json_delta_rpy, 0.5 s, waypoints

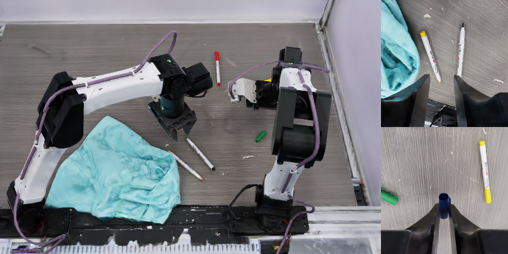R 329 -311 83, 37 41 -83, 91 2 41, 13. L 215 -77 105, 21 5 -98, 56 -82 8, 32. Camera -422 -101 1070, 56 -1 -83, -1 -100 0

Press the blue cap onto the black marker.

{"right": {"position": {"x": 15.8, "y": -65.3, "z": 60.2}, "rotation": {"roll": 6.9, "pitch": -28.1, "yaw": -1.0}, "grip": 0.00}, "left": {"position": {"x": 1.0, "y": -60.0, "z": -61.0}, "rotation": {"roll": 1.9, "pitch": -0.4, "yaw": 1.5}}}
